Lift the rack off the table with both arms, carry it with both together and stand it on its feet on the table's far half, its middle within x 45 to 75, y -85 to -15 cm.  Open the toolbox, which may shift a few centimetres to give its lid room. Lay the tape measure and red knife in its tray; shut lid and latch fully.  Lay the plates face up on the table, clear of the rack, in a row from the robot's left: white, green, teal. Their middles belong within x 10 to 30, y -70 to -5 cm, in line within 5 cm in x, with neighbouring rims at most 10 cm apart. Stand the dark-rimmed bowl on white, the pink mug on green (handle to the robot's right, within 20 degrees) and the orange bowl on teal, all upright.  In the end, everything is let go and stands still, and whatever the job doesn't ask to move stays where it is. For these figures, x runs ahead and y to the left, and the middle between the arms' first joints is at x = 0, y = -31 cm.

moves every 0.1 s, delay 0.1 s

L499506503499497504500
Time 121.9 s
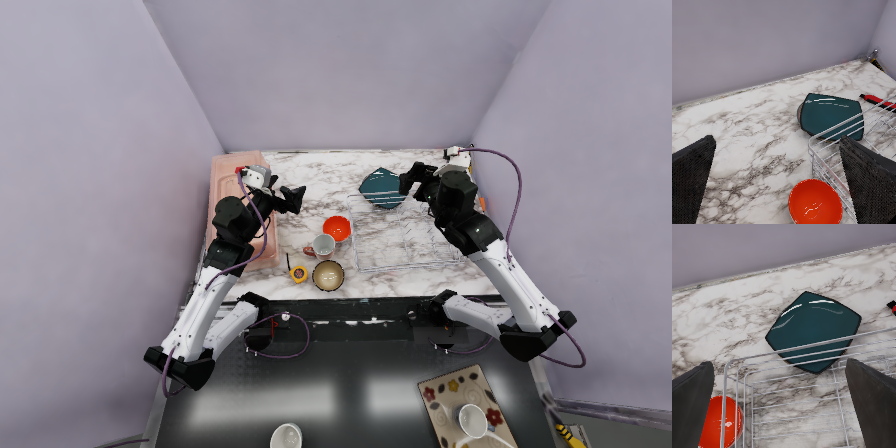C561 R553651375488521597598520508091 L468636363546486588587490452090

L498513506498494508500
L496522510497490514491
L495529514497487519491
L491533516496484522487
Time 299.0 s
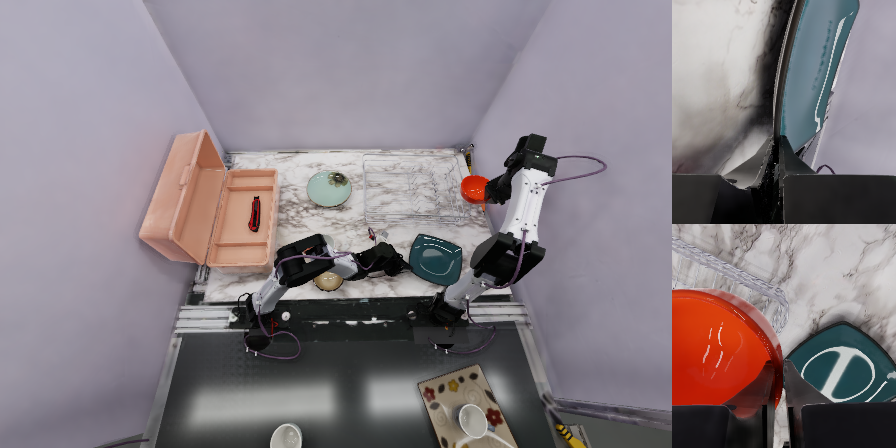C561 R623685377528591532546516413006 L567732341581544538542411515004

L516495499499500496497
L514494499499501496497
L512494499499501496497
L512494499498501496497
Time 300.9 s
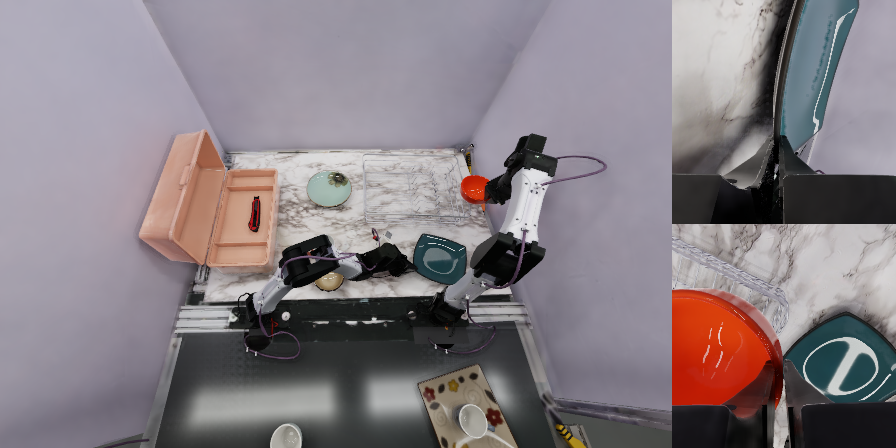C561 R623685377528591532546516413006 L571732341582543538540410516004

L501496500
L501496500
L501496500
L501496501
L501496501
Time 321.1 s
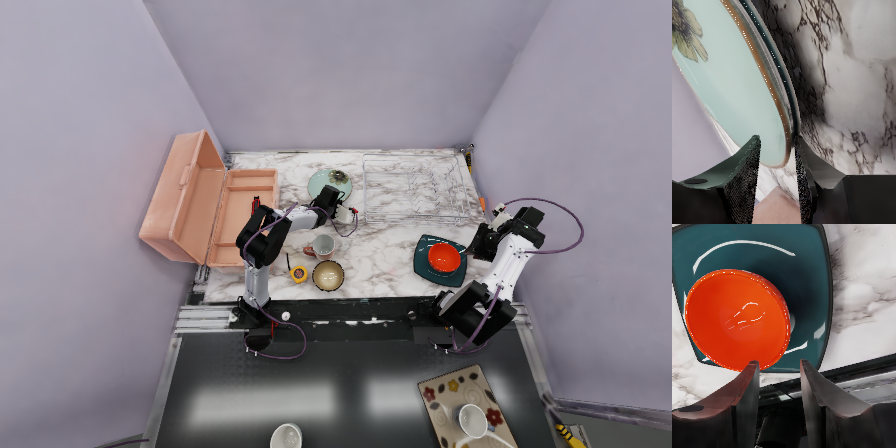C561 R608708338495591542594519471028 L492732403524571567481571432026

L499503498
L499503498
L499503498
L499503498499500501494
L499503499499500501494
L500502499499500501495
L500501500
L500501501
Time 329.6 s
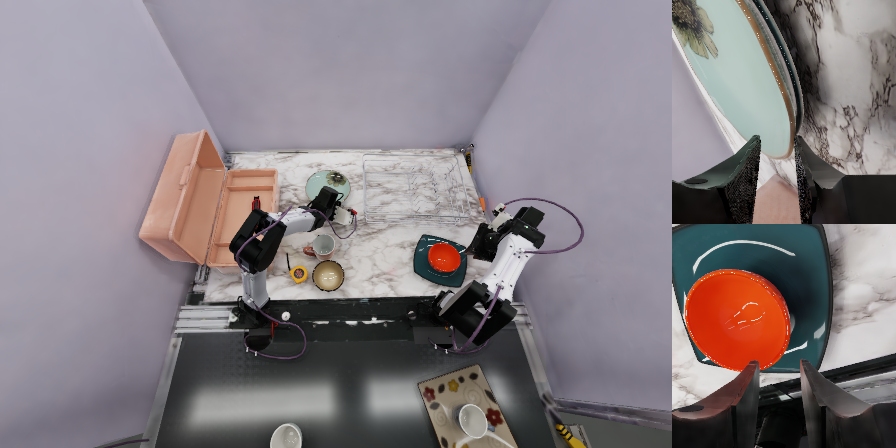C561 R608708338495591542594519471028 L490729400524571567482571432025

L503509507
L502508507
L502509507
L502508507
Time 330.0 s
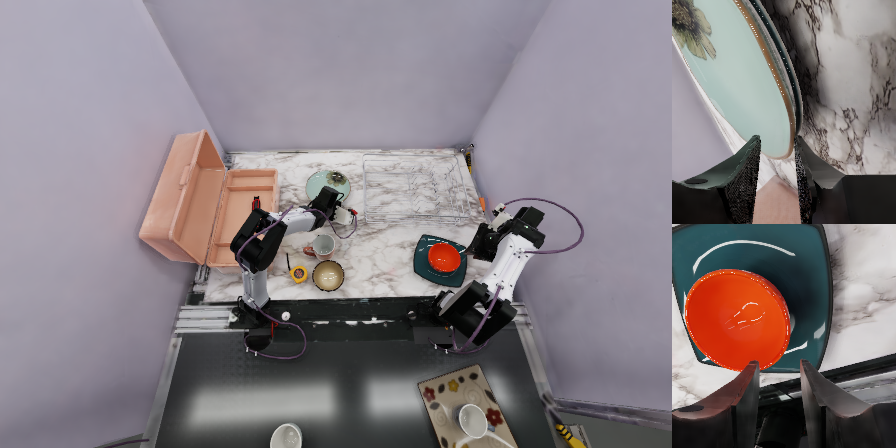C561 R608708338495591542594519471028 L490729400524571566482571432025

L502508507
L502508507
L502509507
L502509507
L500507505
L499505503
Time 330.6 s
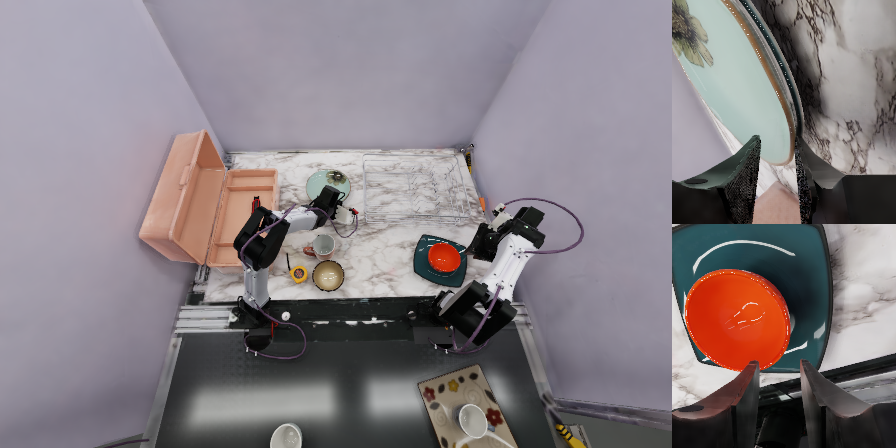C561 R608708338495591542594519471028 L492731402524571566481570432025

L498504502
L498504502
L498504502
L497504502
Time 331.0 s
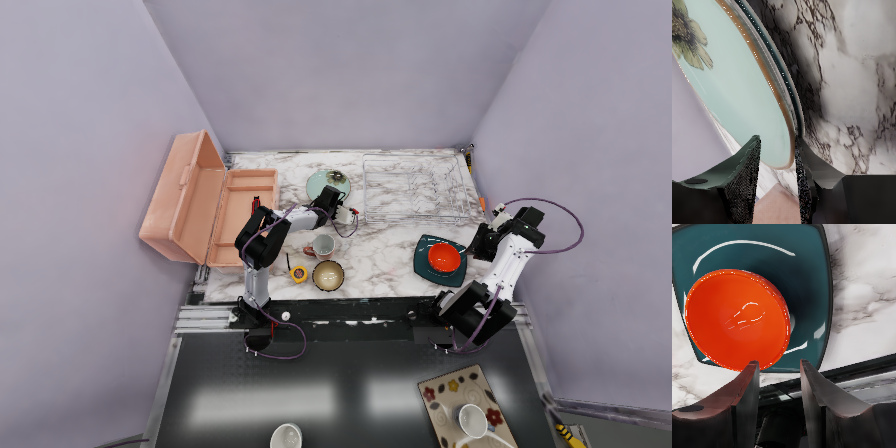C561 R608708338495591542594519471028 L492731402524571566480570432025

L497504502
L497503502
L497503501
L498503500
L498503500
L499503499
L499503499
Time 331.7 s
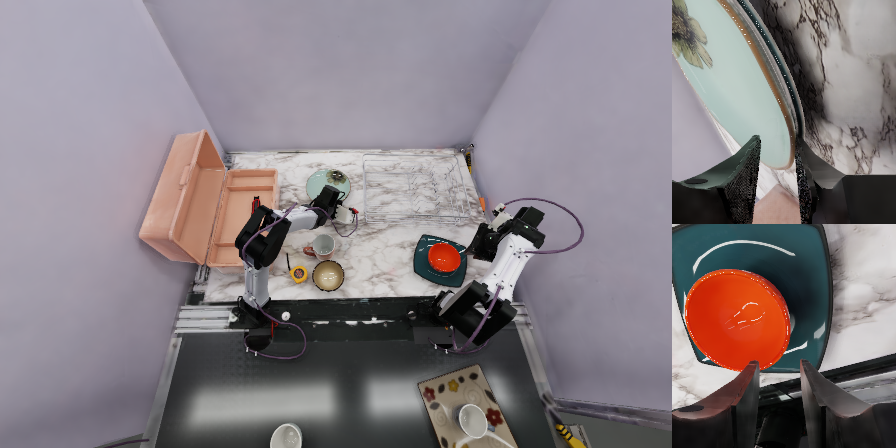C561 R608708338495591542594519471028 L491732403524571566481571432025

L499503499
L499503499
L499503498
L500503498
L499503498
L500503498
L500503498499500500492
L500503498499500500492
L500502498499500500494
hold
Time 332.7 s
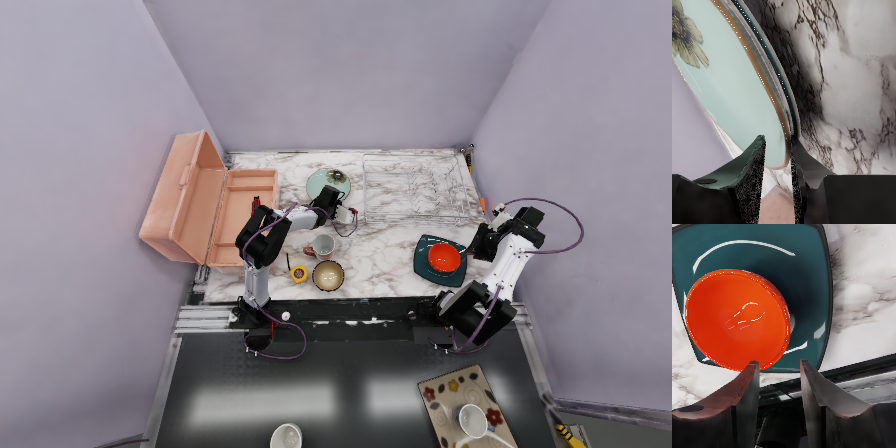C561 R608708338495591542594519471028 L491732403524571566481570432018

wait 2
L500500499499500500492
L499500499499500500492
L500500499499500500494
L500498500
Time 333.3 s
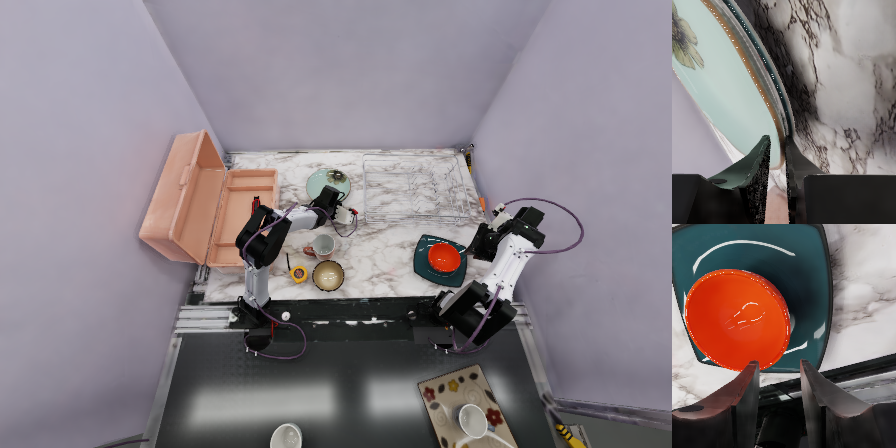C561 R608708338495591542594519471028 L491733402524572565480569431011

L500498501
L500498501
L500498501501500500489
L500498501501500500489
L500497502501500500495
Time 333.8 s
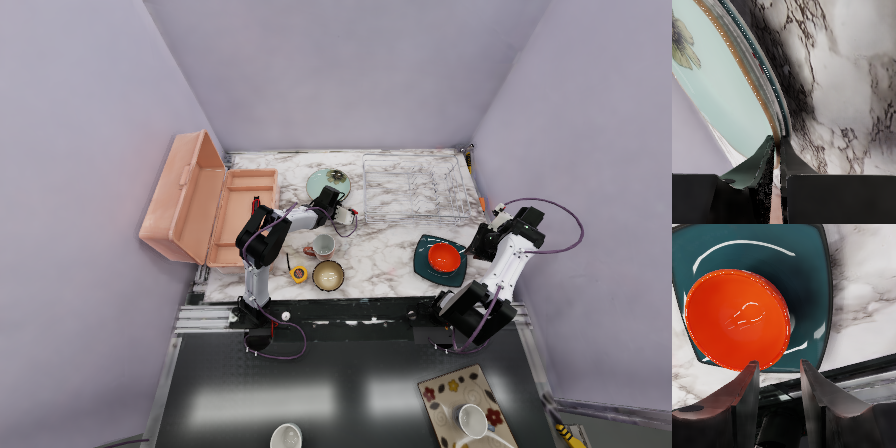C561 R608708338495591542594519471028 L491733402524572565480569430005

L500497502
L500497502
L500497502
L500497502
L500497502
L500497502
L501497502
L501497502
L500497501
L501497501
L500497501
L500497501
L500497501
L500497501
L501497501
L501497501
L500494500
L500491499
L500488498
L499485497
L499482494
L498480492
L498480489
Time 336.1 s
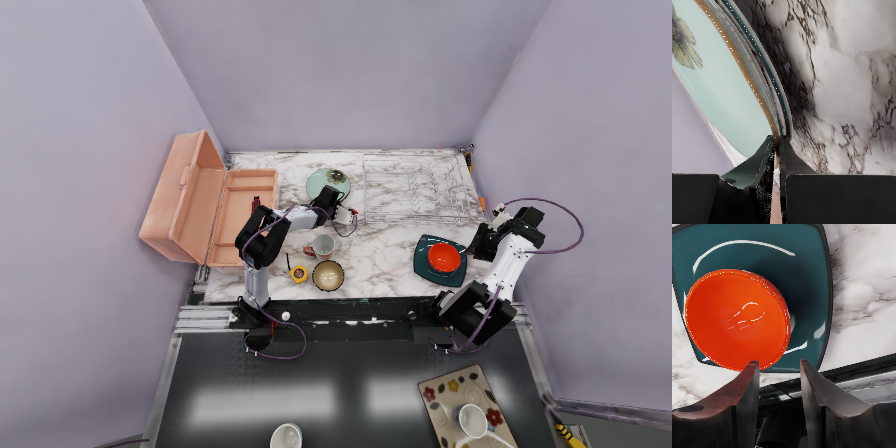C561 R608708338495591542594519471028 L491732402524572565480569430005

L497483487
L496489484
L497491483
L498493484
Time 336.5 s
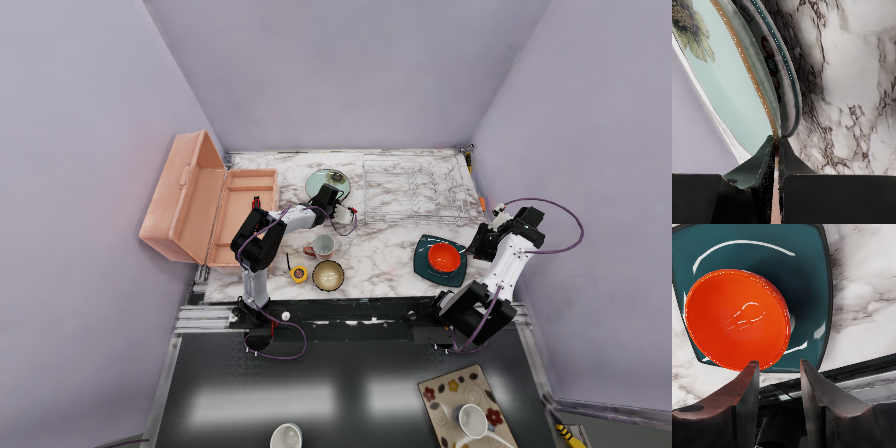C561 R608708338495591542594519471028 L490729400523573565480569430004

L498493485
L498494485
L497494485
L498494484
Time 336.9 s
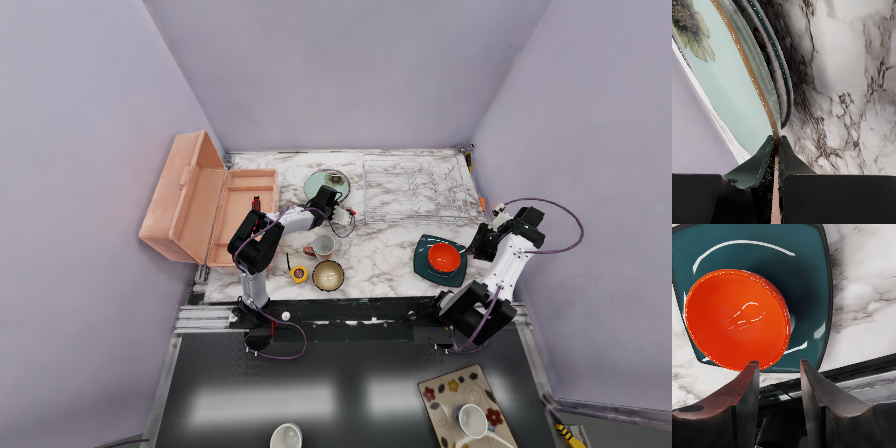C561 R608708338495591542594519471028 L488728398523573564480568430004

L499495484
L500495485
L500495488
L501495490
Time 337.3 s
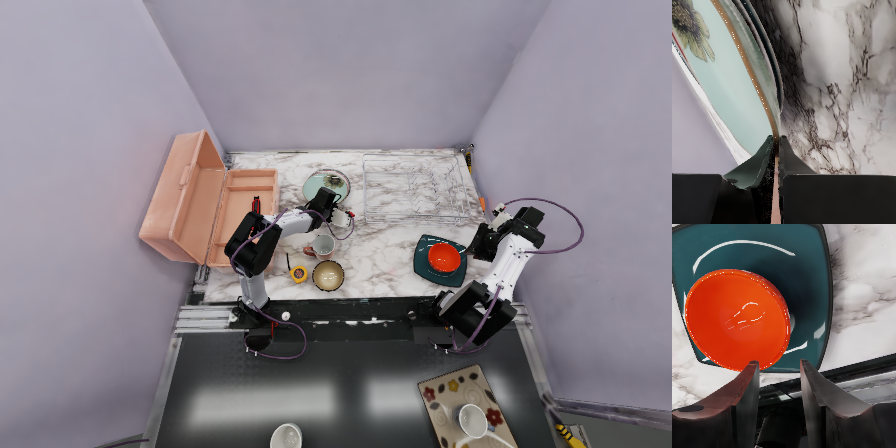C561 R608708338495591542594519471028 L488728396523573564480568429004

L501495492
L501495492
L501495492
L501495493
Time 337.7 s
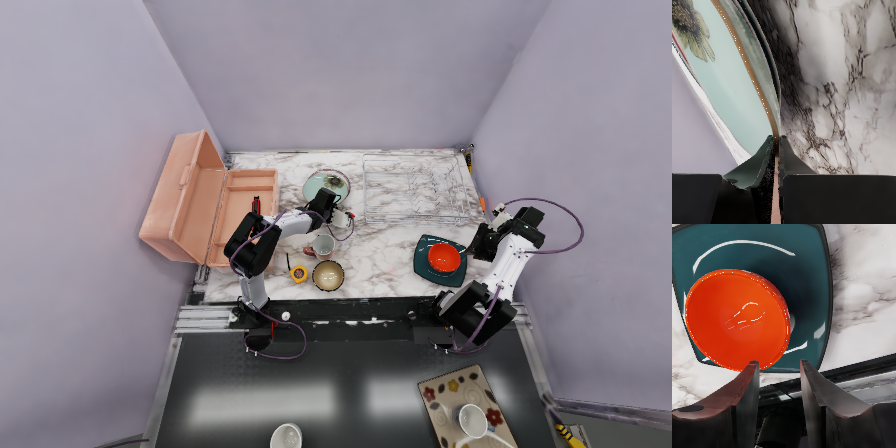C561 R608708338495591542594519471028 L488728395523573564480568430004

L501495497
L501496501
L501496502
L501496502
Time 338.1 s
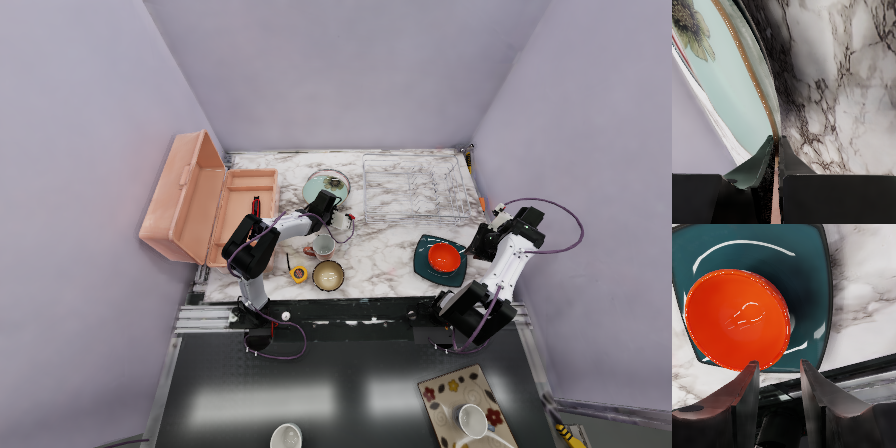C561 R608708338495591542594519471028 L488728393523573564480568430004

L501496503
L501497503
L501497503
L501497502
L501497502
L501497502
L501497502
L501498502
L501500502
L501502501
L500505501
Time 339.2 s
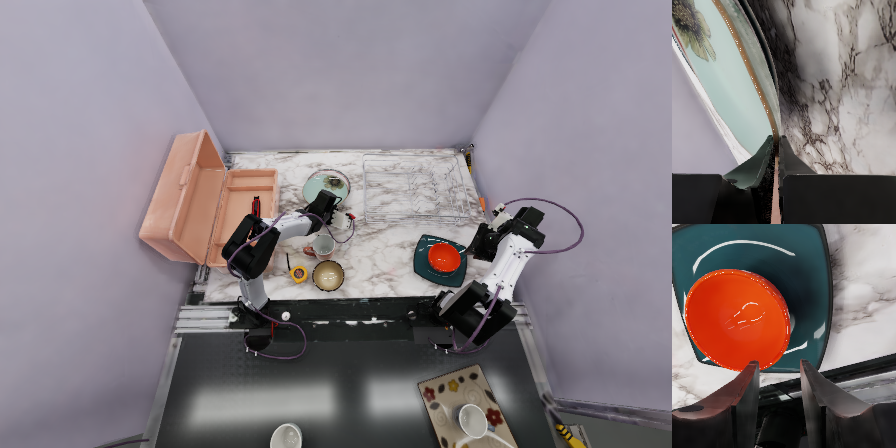C561 R608708338495591542594519471028 L488727394524572565481569430004

L500506500
L500506500
L500505500
L500505500
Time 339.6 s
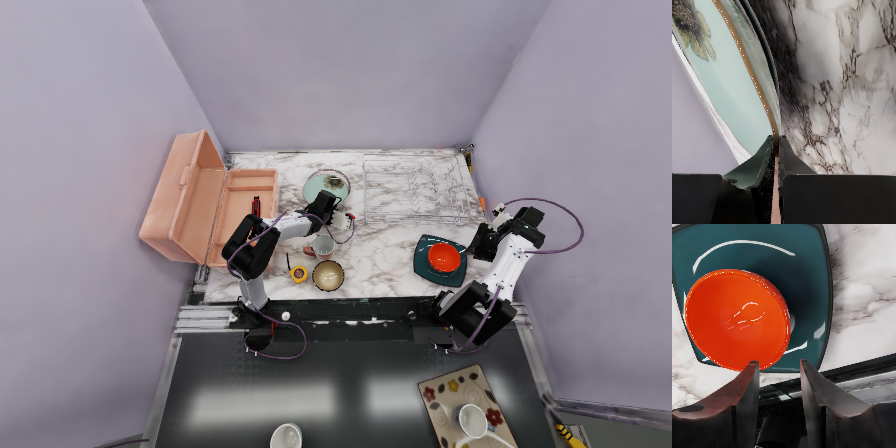C561 R608708338495591542594519471028 L488727394524571566481570431004

L500505500499500500514
L500505500499500500506
L499507499
L498511495496501502500
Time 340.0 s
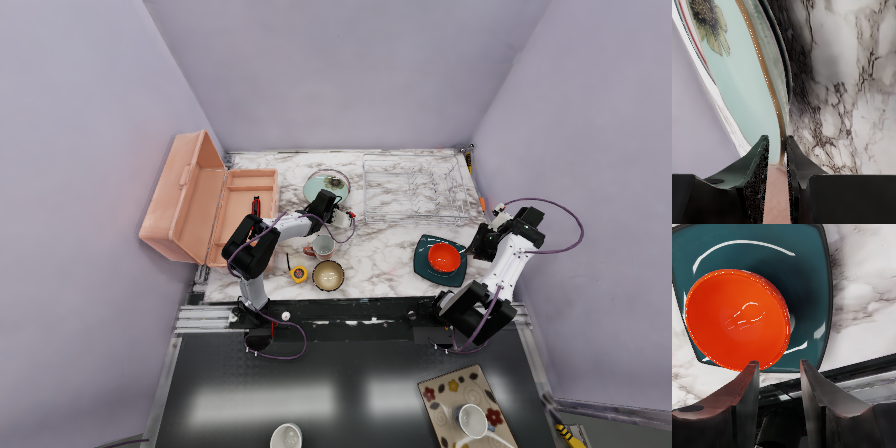C561 R608708338495591542594519471028 L489726395524568569483573434012

L497513493495501503500
L497513493495501503500
L497513493495501503500
L497513493495501502507
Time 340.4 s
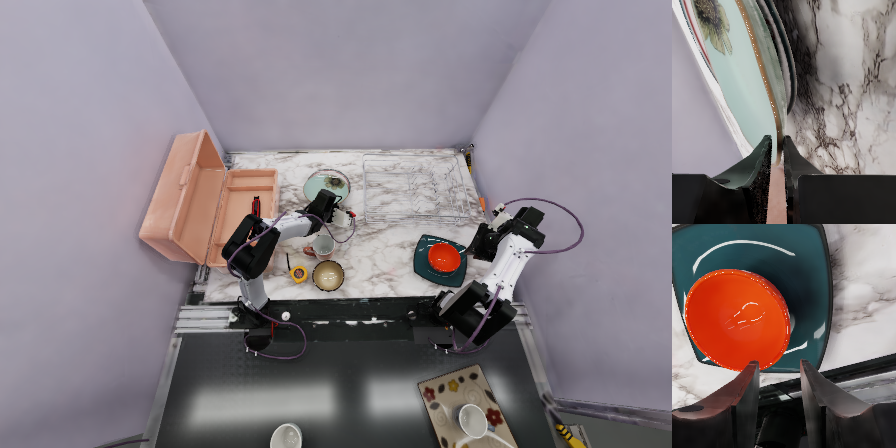C561 R608708338495591542594519471028 L489725396525568569483573434009

L498512494495501502507
L498511495496501502505
L499508497497501501500
L499508497497501501500
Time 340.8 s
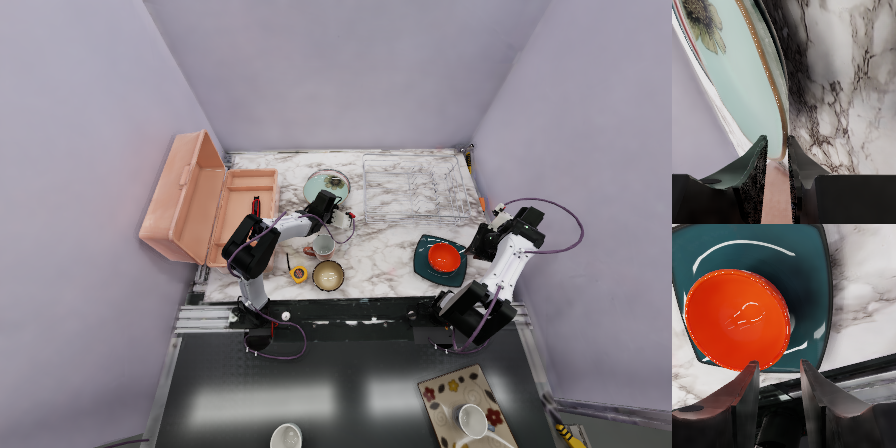C561 R608708338495591542594519471028 L488726395524569568482572433015

L499508497497501501500
L500507497497500501508
L500506497498500501508
L500503498499500501506
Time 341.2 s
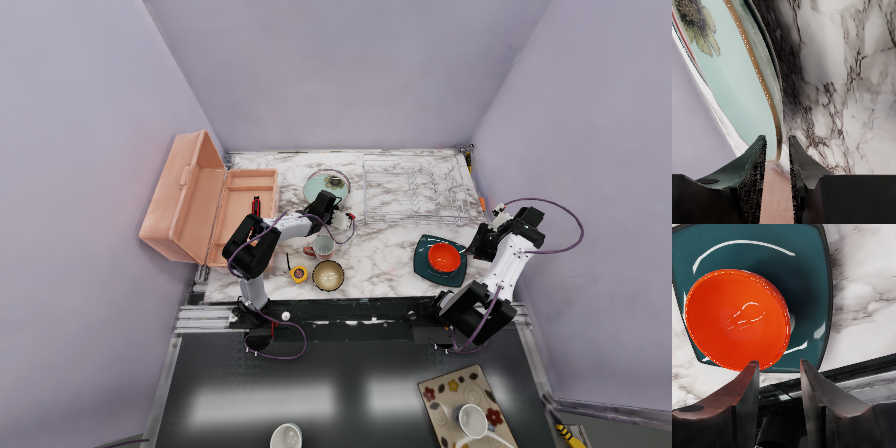C561 R608708338495591542594519471028 L488728394524571566481570431020

hold
hold
hold
L500499501500500499509
L500499501500500499509
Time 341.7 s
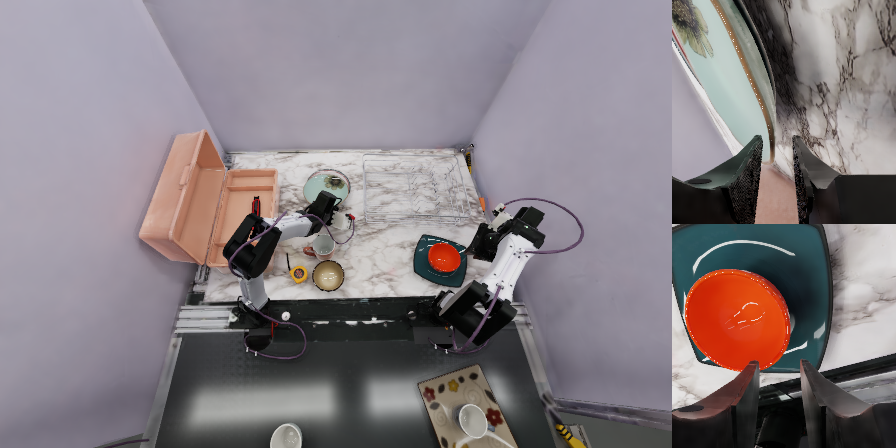C561 R608708338495591542594519471028 L488729394523572566481570431025

L500499501500500500506
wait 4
L501498501
hold
L501498501
L500498501
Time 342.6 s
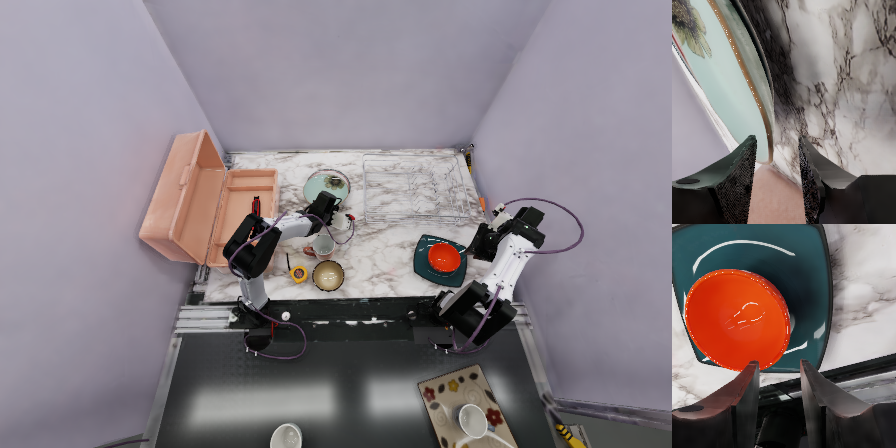C561 R608708338495591542594519471028 L488729393523572565481569430031

L500498501
L501498501
L501498501
L501498501
L500498501
L500498501
L500498501
L501498501
L501498503
L501499505
L502500506
L503502507
L503505506
L502506506
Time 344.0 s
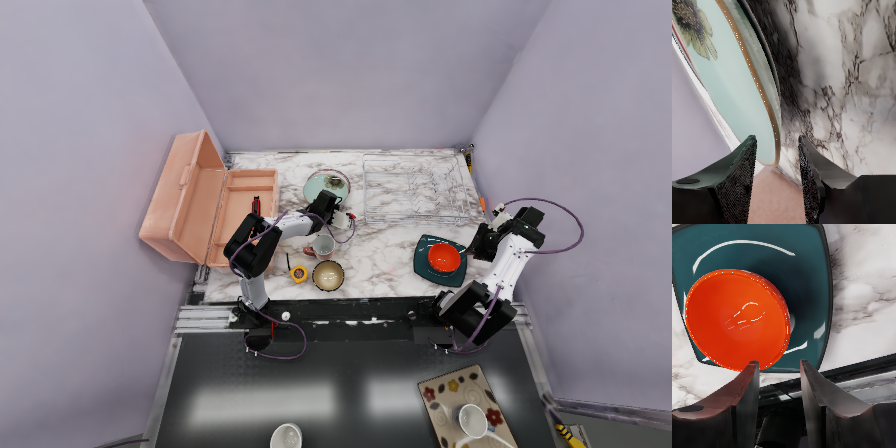C561 R608708338495591542594519471028 L489729395523572566481570431031

L502505505
L502504506
L503502506
L502500506
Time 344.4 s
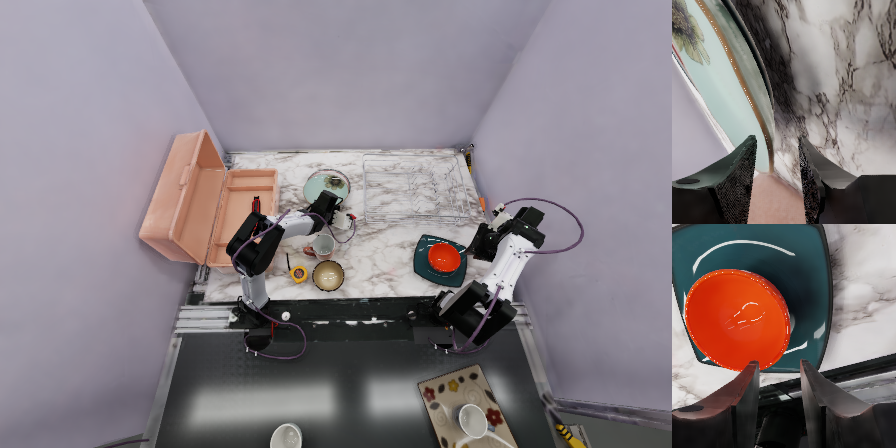C561 R608708338495591542594519471028 L489730395523573565480569430031

L502499505
L502498505
L502498505
L502498505
L501498504502500498491
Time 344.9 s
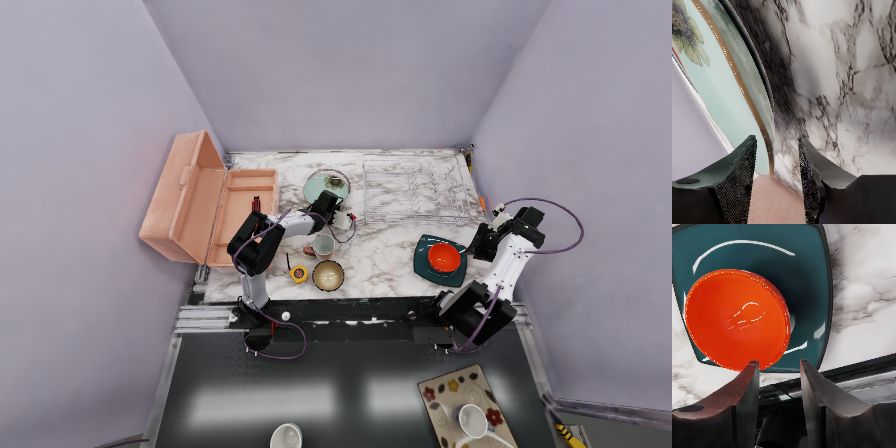C561 R608708338495591542594519471028 L489731395523573565480569430031

L501499503501500498491
L500499502501500499493
hold
hold
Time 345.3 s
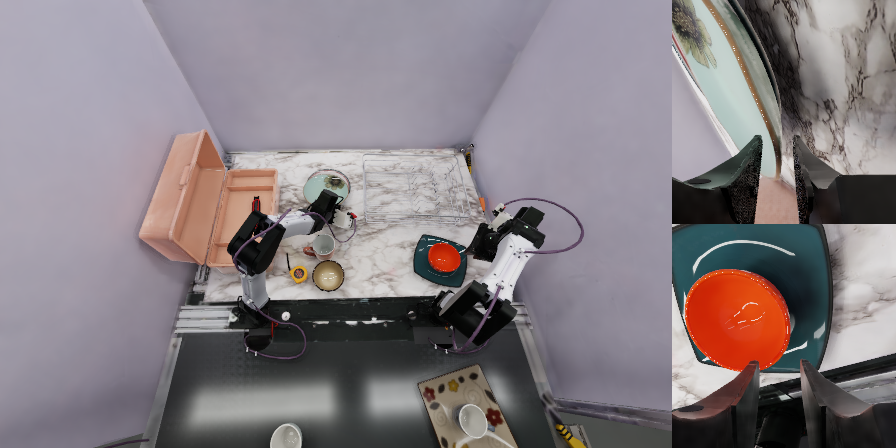C561 R608708338495591542594519471028 L490730396524571566481570431023

L499502500
L499502499500500500489
L499502499499500500489
L499502499499500500492
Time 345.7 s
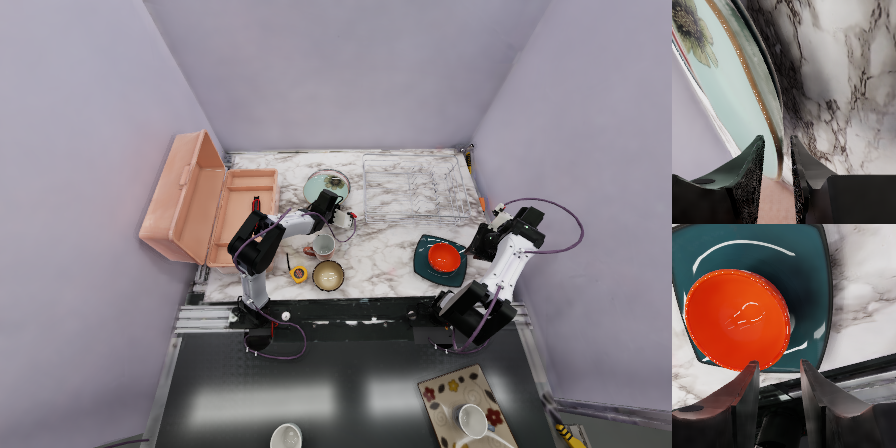C561 R608708338495591542594519471028 L490730397524571566481570431016

L499502499
L499502499
L499502498
L499502498500500501488
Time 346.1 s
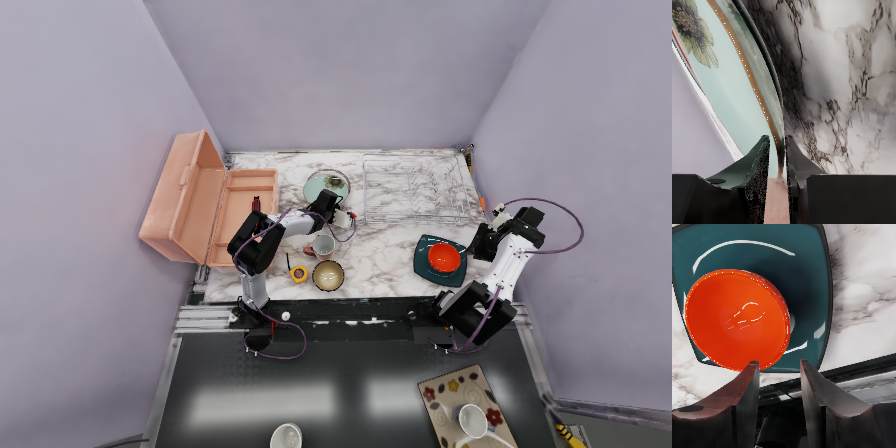C561 R608708338495591542594519471028 L490730397524571566481570431012

L499502498500500501488
L499501499500500501494
L500500499500500501495
L500500499500500501495
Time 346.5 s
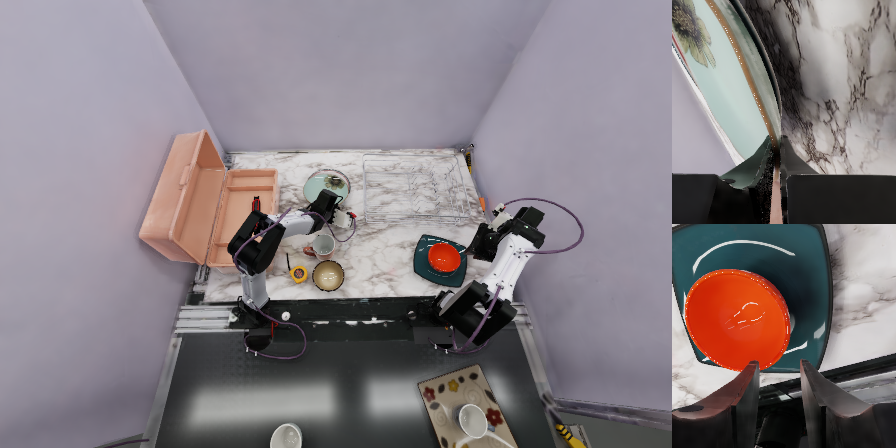C561 R608708338495591542594519471028 L489730397524571566481570431005

L500500498500500501495
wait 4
L499496499
L499492500501500500495
L498488500502500500495
L498484500
L499477500504500499495
L499471500505500499495
L499464500507500498495
L499459502508500498495
L501454504510500496495
L503450507513500495495
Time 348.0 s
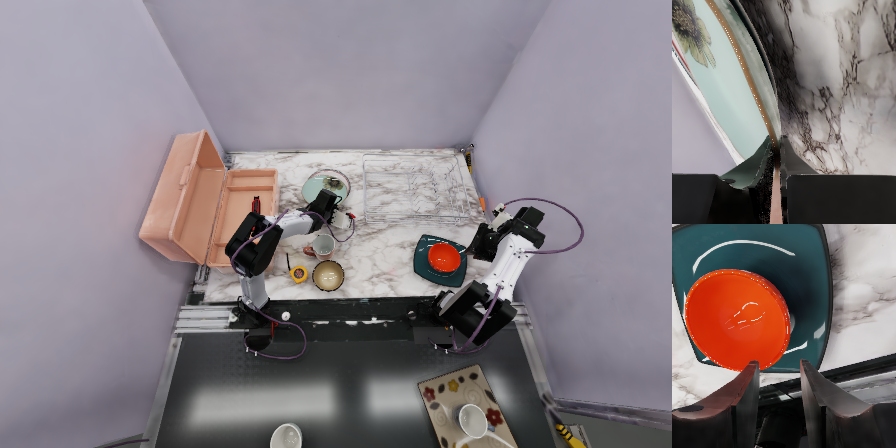C561 R608708338495591542594519471028 L488729395523574564479568429005

L505451509513500494495
L506454511514500494495
L507457511513499494495
L507460512513499494495
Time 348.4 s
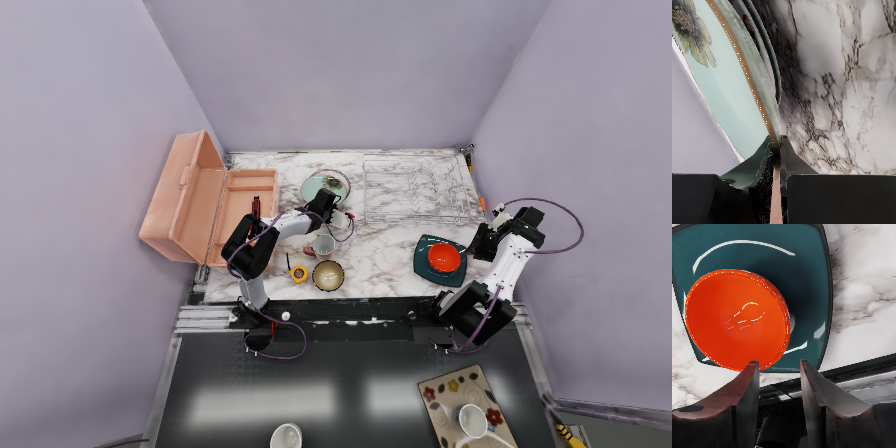C561 R608708338495591542594519471028 L487727394523573564479568430005

L507460512513499494495
L506460512513499494495
L506461512513499494495
L505467512511499495495
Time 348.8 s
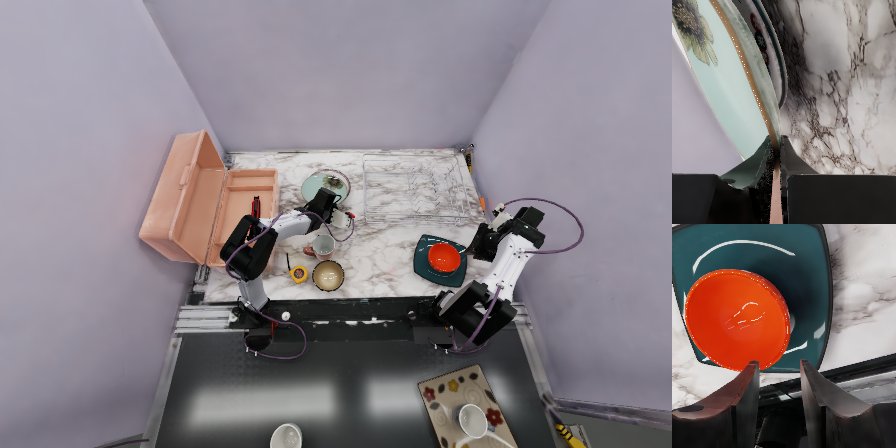C561 R608708338495591542594519471028 L488724394523572566479570431006

L505478511509499496495
L504489508505500497495
L503497505
L503499503
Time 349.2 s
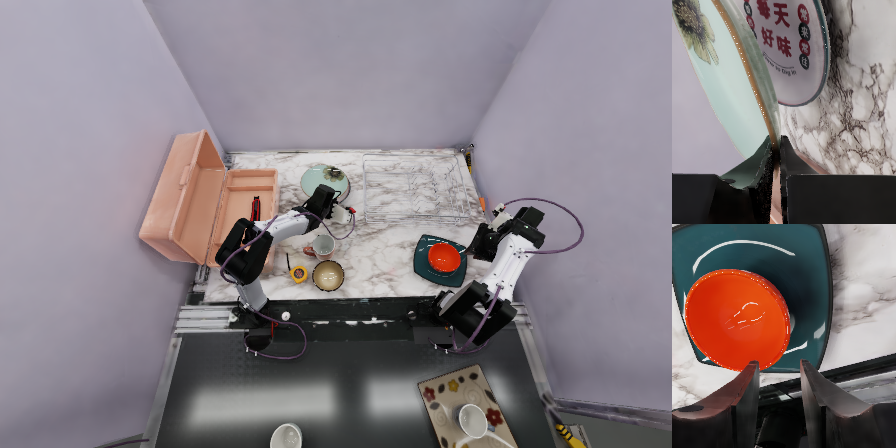C561 R608708338495591542594519471028 L488717396525565572482576437005

L502501502
L502502501
L502502501
L502502501
L501502501
L502502501
L502502501
L502502500
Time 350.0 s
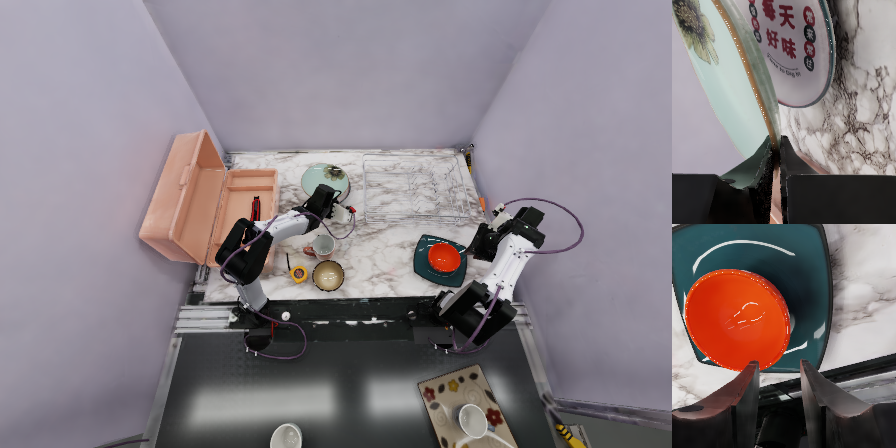C561 R608708338495591542594519471028 L489716397526564572483577438005

L502502501
L501502501
hold
hold
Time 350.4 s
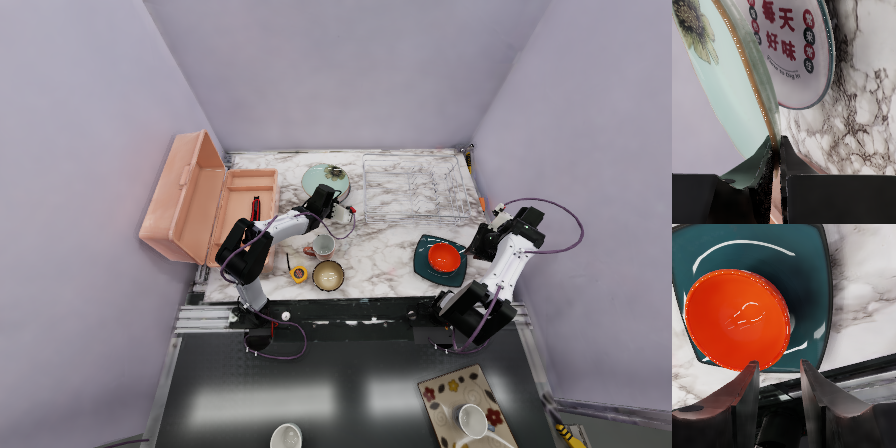C561 R608708338495591542594519471028 L489716397526564572483576438005

hold
hold
hold
hold
hold
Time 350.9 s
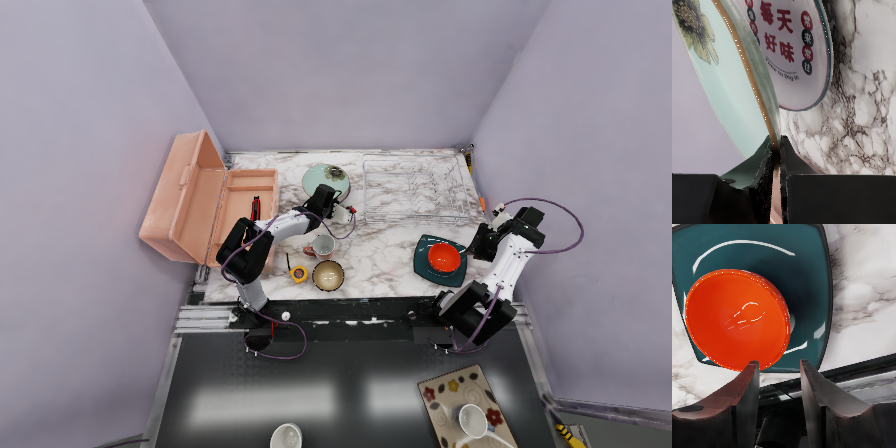C561 R608708338495591542594519471028 L489717397526565572482576438005

hold
L500490499
L500481497
L500469495
L498461492
L496455488
L495449485
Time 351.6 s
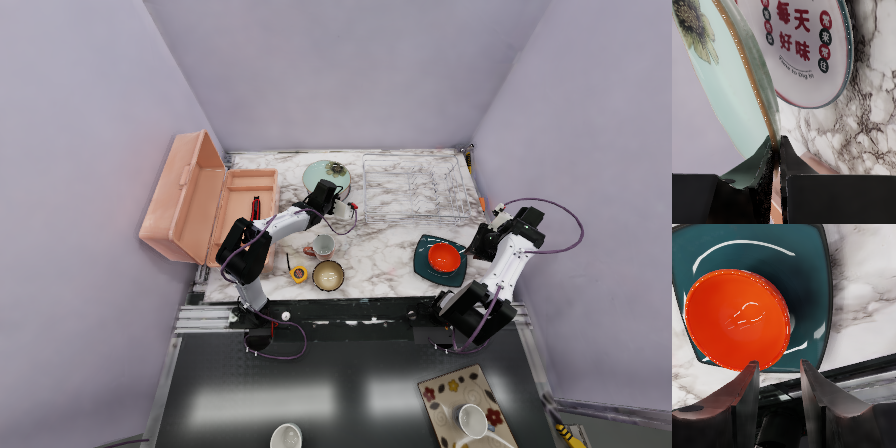C561 R608708338495591542594519471028 L490711398526565572482576438005

L497449479
L497453473
L499463462498500502495
L499472454497500502495
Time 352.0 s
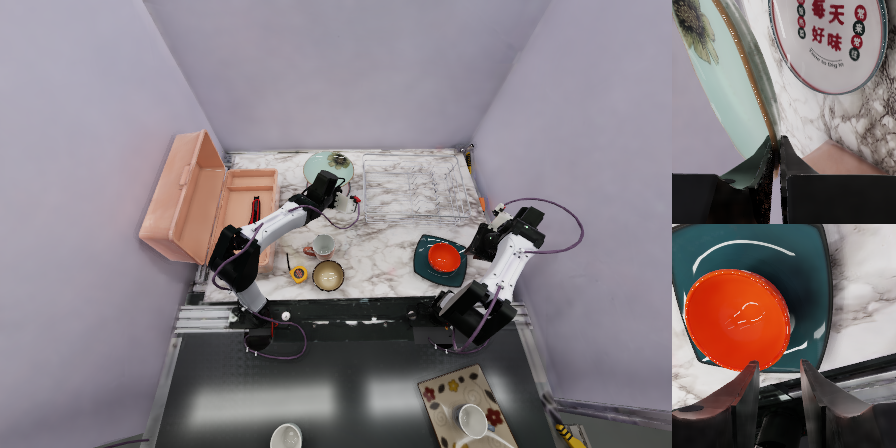C561 R608708338495591542594519471028 L493697395529563572482578440005

L499478450497500502495
L499480449
L500484449498499502495
L500489449498498502495
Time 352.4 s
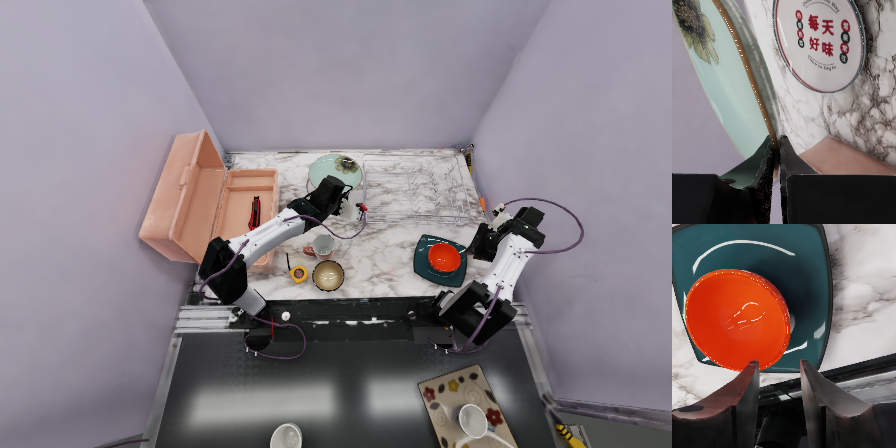C561 R608708338495591542594519471028 L498689383533563570478578441005

L494496463498497503495
L494501465498497503495
L496505464498497503495
L492506470499495504495
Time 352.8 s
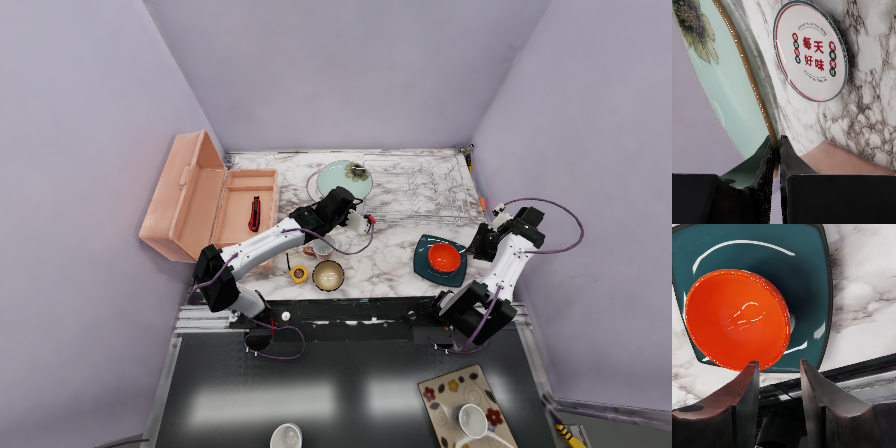C561 R608708338495591542594519471028 L505685371537563569476578442005

L496506464499497504495
L498507462499498504495
L492509470499496505495
L494509467499497505495
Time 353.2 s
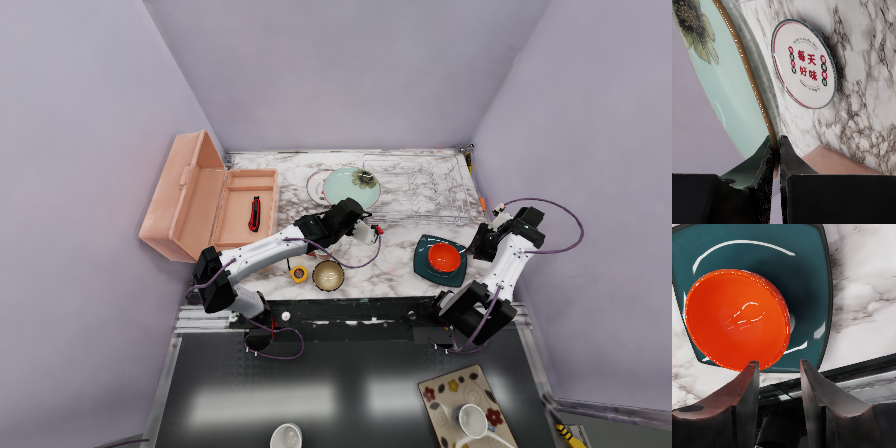C561 R608708338495591542594519471028 L511685362540562567475578443005

L494509466499497505495
L489508473499495505495
L492508470500496505495
L495507468500496505495
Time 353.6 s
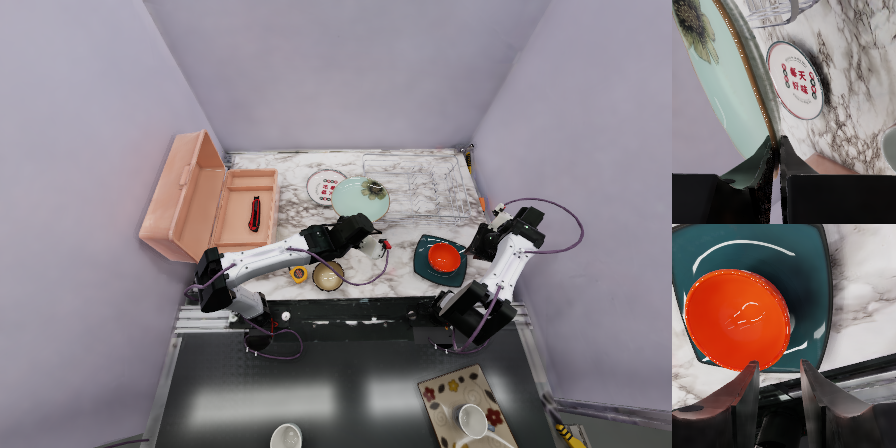C561 R608708338495591542594519471028 L517685351544563564472578444005

L491505475501495505495
L495505472501496505495
L498504472501497505495
L494503480502495506495
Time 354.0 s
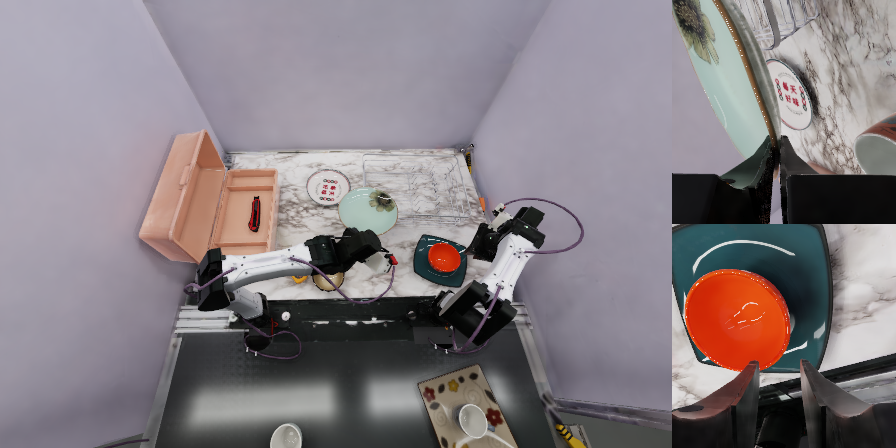C561 R608708338495591542594519471028 L521686341547563562470577444005

L499503477503496506495
L501505474503496506495
L496506481503495507495
L498506477503496507495
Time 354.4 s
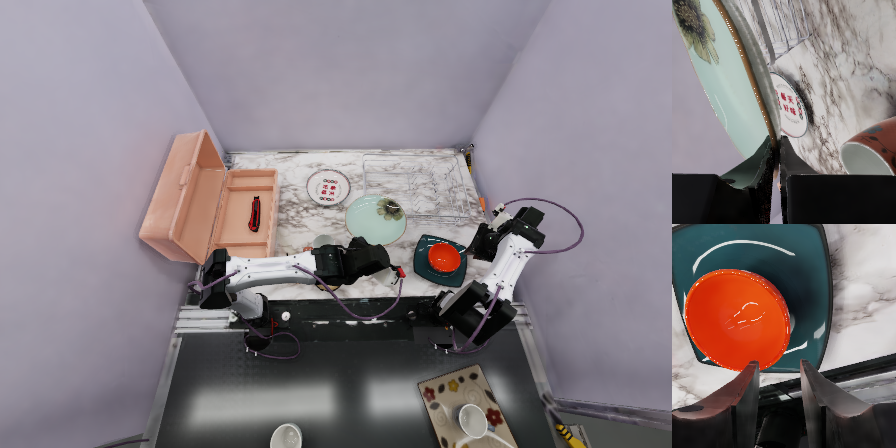C561 R608708338495591542594519471028 L528685331550562560469578445005

L499506477503496507495
L494505485504494507495
L494509485504494507495
L492513487505494507495
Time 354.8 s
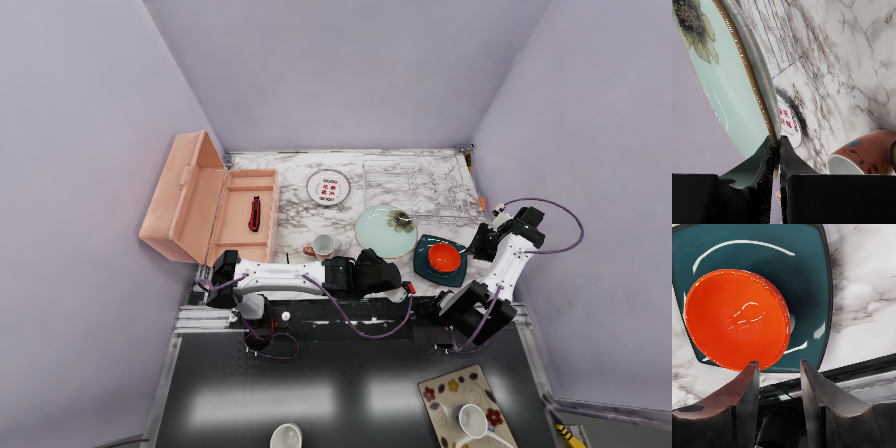C561 R608708338495591542594519471028 L532686323553563557468577445005

L490518490505494508495
L491522491506494508495
L489526495506493507495
L488530499506492507495
